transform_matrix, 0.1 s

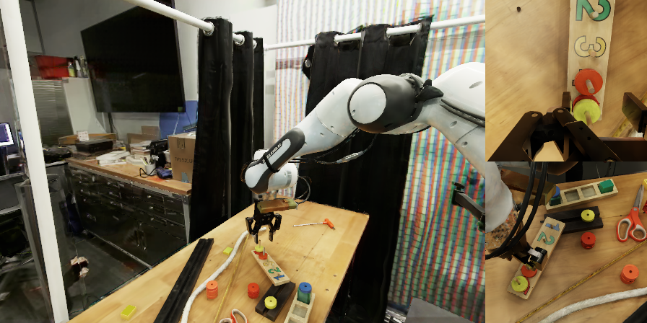R 662 -119 89, -7 10 -99, 40 91 6, 52. Camera 138 476 597, 70 -67 -24, -69 -72 -3
matrix: -0.913 0.403 -0.066 0.662 0.396 0.913 0.098 -0.119 0.100 0.064 -0.993 0.089; gripper: 0.052

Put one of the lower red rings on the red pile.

matrix: -0.913 0.404 -0.060 0.660 0.398 0.912 0.093 -0.116 0.092 0.061 -0.994 0.061; gripper: 0.053
